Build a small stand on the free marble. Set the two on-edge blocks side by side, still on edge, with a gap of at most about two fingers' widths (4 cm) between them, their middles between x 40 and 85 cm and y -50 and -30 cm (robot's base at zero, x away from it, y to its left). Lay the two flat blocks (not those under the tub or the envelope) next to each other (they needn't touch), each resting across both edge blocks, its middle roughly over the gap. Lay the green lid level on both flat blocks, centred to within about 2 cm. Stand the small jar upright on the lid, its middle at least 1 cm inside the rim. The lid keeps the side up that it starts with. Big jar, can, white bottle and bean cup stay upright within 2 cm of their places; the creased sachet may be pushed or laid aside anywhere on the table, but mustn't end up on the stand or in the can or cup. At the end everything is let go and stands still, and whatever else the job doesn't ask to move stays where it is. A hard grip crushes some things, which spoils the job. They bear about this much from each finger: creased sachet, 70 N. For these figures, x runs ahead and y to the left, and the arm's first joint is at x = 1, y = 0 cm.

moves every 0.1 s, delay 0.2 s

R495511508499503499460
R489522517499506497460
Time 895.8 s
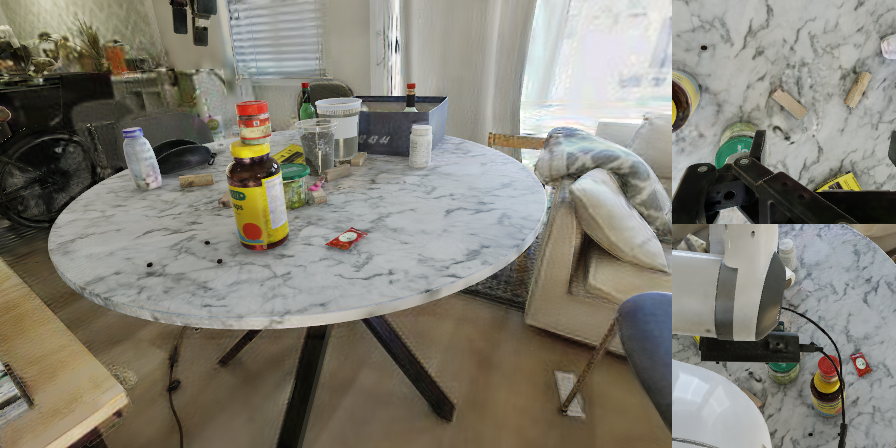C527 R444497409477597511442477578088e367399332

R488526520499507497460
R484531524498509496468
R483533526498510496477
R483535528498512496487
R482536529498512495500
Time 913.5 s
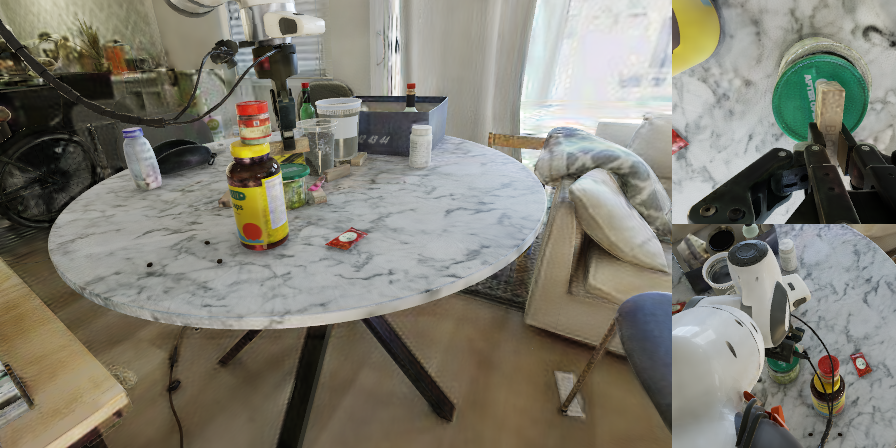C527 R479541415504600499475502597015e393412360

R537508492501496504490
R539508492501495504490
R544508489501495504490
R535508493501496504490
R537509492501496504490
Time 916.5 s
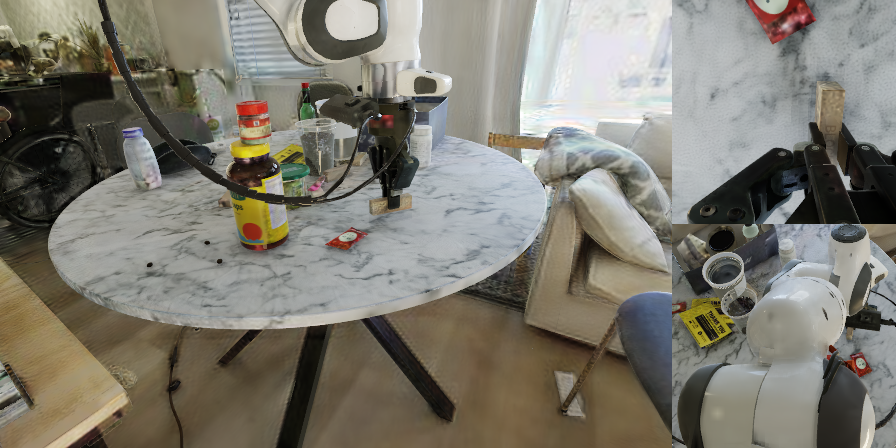C527 R523563392501600496466504594015e422439363

R507511508505498501490
R507511508505498501490
R506511506504498501490
R505508504502498501490
R503504503
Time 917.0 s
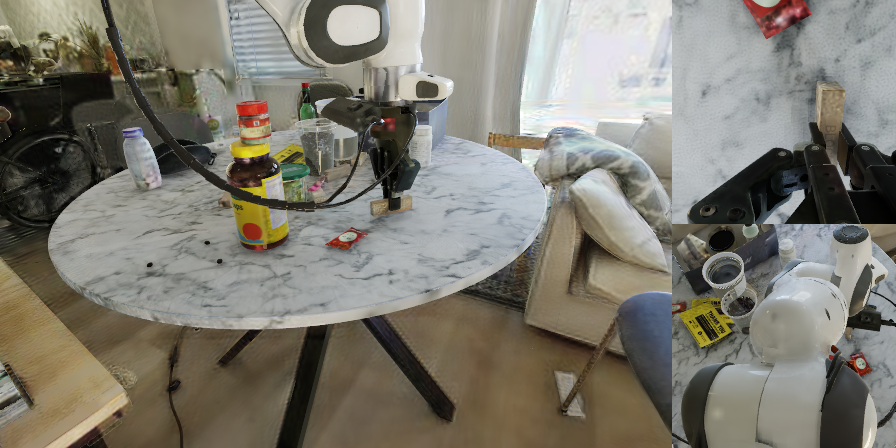C527 R523564394501600498465502594015e423441363

R501501502
hold
R497499500
R497499499
R497499499
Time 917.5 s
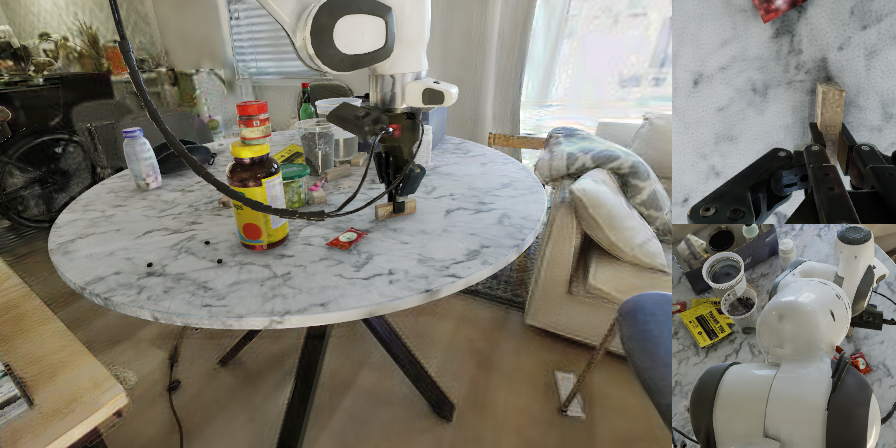C527 R525566395501600500463500593015e425443363

R497499499
R497499499
R497499499
R497499499
R498499499
R498499499500500500526
R498499499500500500526
R498499499500500500526
R499499499500500500517
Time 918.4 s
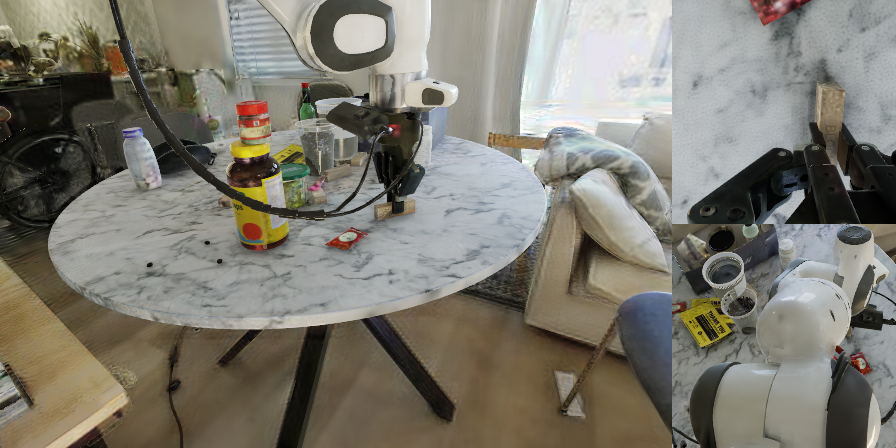C527 R525566395500600500463500593020e425443363

R499499499500500500508
hold
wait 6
R498487499
R496474498
R491459504501495499500
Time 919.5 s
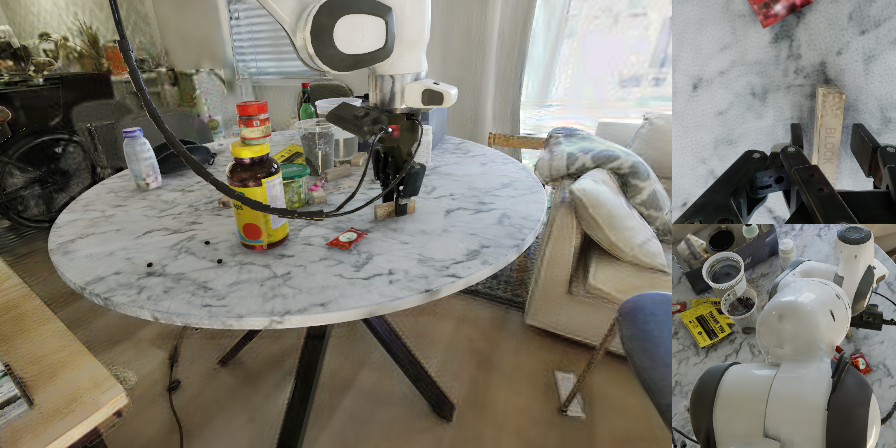C527 R524566395500600500463500593042e424442363

R486448510502490499500
R481456517503483499500
R477469522503479499500
R475486525504477500500
R475498525504476500500
